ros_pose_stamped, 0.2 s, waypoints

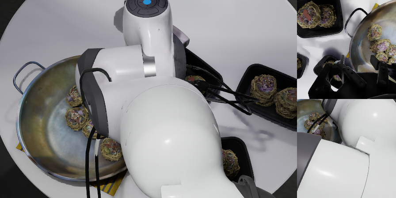R 554 -276 160, -3 -1 -100, 53 85 -2, 72. Camera 141 -13 1105, 40 -25 -88, -53 -85 0
pose: {position: {x: 0.5540, y: -0.2758, z: 0.1597}, orientation: {x: -0.277, y: -0.961, z: 0.008, w: 0.015}}
gripper: {position: 0.0718}

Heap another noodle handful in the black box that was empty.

pose: {position: {x: 0.5593, y: -0.2453, z: 0.1605}, orientation: {x: -0.225, y: -0.974, z: 0.008, w: 0.014}}
gripper: {position: 0.0716}
